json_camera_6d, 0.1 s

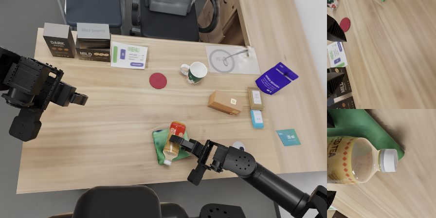R 48 144 922, -69 -17 71, -57 -48 -67, 94. L -275 -45 636, -4 1 100, -90 -43 -3, 54. Camera 946, 21 -32 -92
{"right": {"position": [0.048, 0.144, 0.922], "rotation": [-0.451, 0.861, -0.234, -0.571, -0.480, -0.665], "gripper": 0.094}, "left": {"position": [-0.275, -0.045, 0.636], "rotation": [-0.434, 0.900, -0.030, -0.900, -0.435, -0.030], "gripper": 0.054}}

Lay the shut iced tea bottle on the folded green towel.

{"right": {"position": [0.052, 0.144, 0.914], "rotation": [-0.450, 0.862, -0.234, -0.573, -0.480, -0.665], "gripper": 0.094}, "left": {"position": [-0.275, -0.045, 0.636], "rotation": [-0.434, 0.901, -0.029, -0.900, -0.434, -0.030], "gripper": 0.055}}
